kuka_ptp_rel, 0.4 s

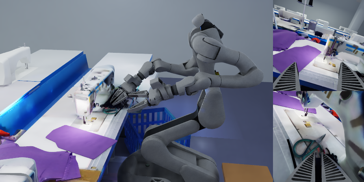R joints -78 -36 -17 -133 -6 -48 30, 523 -65 43, 65 48 -59, 74 -58 35, 15. L joints 141 -17 -10 -168 -16 30 -12, 358 263 182, 94 0 -34, 10 -95 28, 119. Camera 110 1778 810, 13 -93 -34, -99 -14 0

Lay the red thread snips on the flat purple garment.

R: PTP_REL {A1 6.27, A2 2.33, A3 -4.55, A4 6.33, A5 -0.65, A6 0.38, A7 0.40}
R: GRIP(15.0)
